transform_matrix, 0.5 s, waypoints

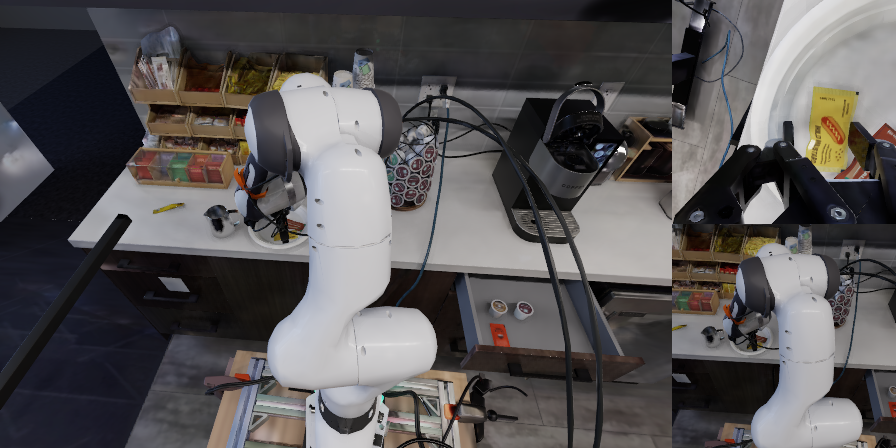R 475 253 22, -2 -2 -100, 93 36 -2, 49. Camera -204 2 852, 67 8 -74, 12 -99 0
matrix: -0.357 0.934 -0.018 0.475 0.934 0.357 -0.017 0.253 -0.009 -0.023 -1.000 0.022; gripper: 0.049

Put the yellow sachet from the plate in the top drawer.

matrix: -0.353 0.936 -0.001 0.485 0.936 0.353 -0.005 0.260 -0.004 -0.003 -1.000 0.013
